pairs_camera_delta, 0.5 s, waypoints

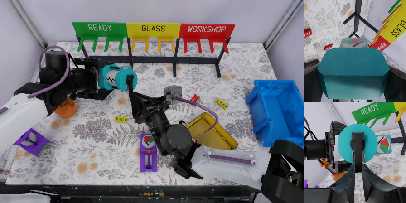R -52 -21 556, -44 -86 25, 73 -17 66, 11. L -149 -87 643, 41 -30 86, -2 -95 -32, 82. Camera 708, 1 -50 -87

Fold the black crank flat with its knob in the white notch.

R: position x=+1 y=+6 z=-5 rotation rx=+2.1 ry=+0.2 rz=-0.2 grip=+25 | L: position x=+17 y=+20 z=-12 rotation rx=-4.7 ry=+5.5 rz=-0.6 grip=-41
